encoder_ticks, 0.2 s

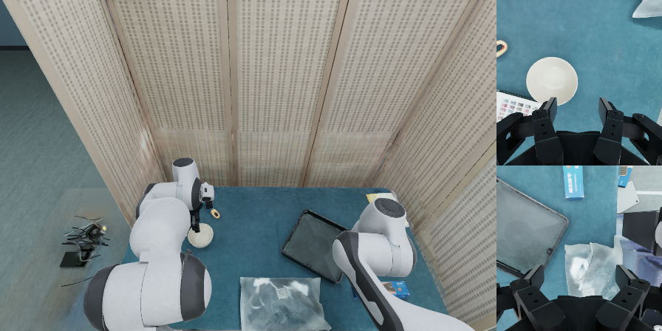R joints 0 -40 -1 -153 1 113 45, 334 -245 314, 1 2 -100, -100 1 -1, 85. L joints 3 5 4 -123 -2 121 42, 513 308 217, -12 -3 -99, -97 -19 12, 51. Camera -50 78 1161, 69 3 -72, 5 -100 1
2053,1587,2042,308,2060,3331,2559,85,2083,2100,2091,643,2028,3424,2525,51

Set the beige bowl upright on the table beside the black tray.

2053,1587,2042,308,2060,3331,2559,85,2091,2209,2095,747,2010,3405,2510,51
